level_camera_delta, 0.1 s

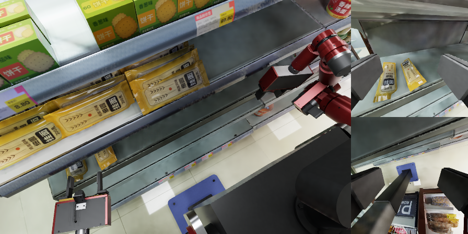R 363 708 426, -18 98 -5, 96 19 22, 78. L -287 691 102, -16 10 98, 99 4 16, 78. Camera 1173, 0 91 42, 100 0 0

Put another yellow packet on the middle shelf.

R469481477496509506500 L500500500500500500499
